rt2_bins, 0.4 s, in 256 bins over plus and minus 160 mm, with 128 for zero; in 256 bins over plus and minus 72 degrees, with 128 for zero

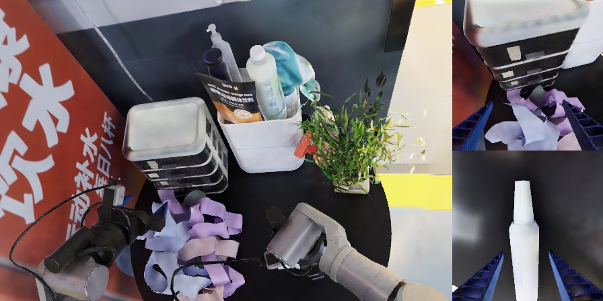R 363 -177 27, 1 0 -100, 95 30 0, 69. L 434 221 247, 79 -11 -60, -15 -99 -2, 103. Camera 158 -219 1063, 44 26 -86, 11 -96 -24

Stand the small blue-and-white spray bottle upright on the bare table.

0 128 128 124 128 128 129 225 128 128 128 128 128 128 0
